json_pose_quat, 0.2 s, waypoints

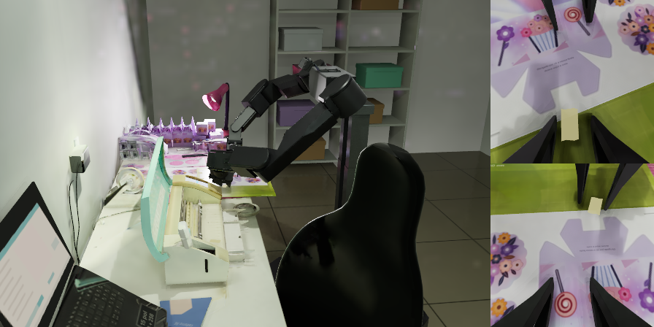R 368 -217 20, 10 72 -68, 100 -8 6, 38. L 410 -99 20, -19 -55 -82, -93 36 -3, 35. Camera 502 1789 805, -9 -94 -34, -100 9 0
{"right": {"position": [0.368, -0.217, 0.020], "rotation": [0.249, -0.664, -0.632, -0.311], "gripper": 0.038}, "left": {"position": [0.410, -0.099, 0.020], "rotation": [0.242, 0.537, -0.787, 0.183], "gripper": 0.035}}

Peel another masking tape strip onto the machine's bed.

{"right": {"position": [0.362, -0.224, 0.009], "rotation": [0.247, -0.670, -0.633, -0.298]}, "left": {"position": [0.412, -0.100, 0.015], "rotation": [0.234, 0.545, -0.785, 0.180], "gripper": 0.036}}
